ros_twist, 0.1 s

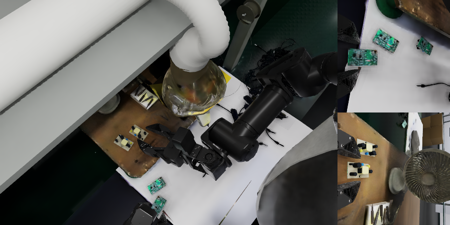R 418 103 106, 89 19 -40, 21 -98 -1, 43. L 237 242 19, 11 -58 -81, -98 -20 0, 49. Camera 191 226 855, 27 -29 -92, -73 -69 0

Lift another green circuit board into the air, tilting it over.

right_twist: {linear: {x: -0.151, y: -0.054, z: 0.099}, angular: {x: 0.88, y: 0.03, z: 0.25}}
right_gripper: {position: 0.045}
left_twist: {linear: {x: 0.000, y: 0.000, z: 0.000}, angular: {x: 0.00, y: 0.00, z: 0.00}}
left_gripper: {position: 0.007}
